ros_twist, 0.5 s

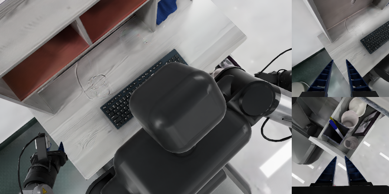R -96 -508 20, 24 20 -95, 57 -82 -3, 25. L 284 320 199, 51 -36 -79, -57 -82 0, 38. Camera 48 69 1246, 14 -12 -98, -66 -75 0

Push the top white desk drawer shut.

right_twist: {linear: {x: -0.083, y: 0.061, z: -0.060}, angular: {x: -0.07, y: 0.10, z: -0.95}}
right_gripper: {position: 0.024}
left_twist: {linear: {x: 0.000, y: 0.000, z: 0.000}, angular: {x: 0.00, y: 0.00, z: 0.00}}
left_gripper: {position: 0.038}
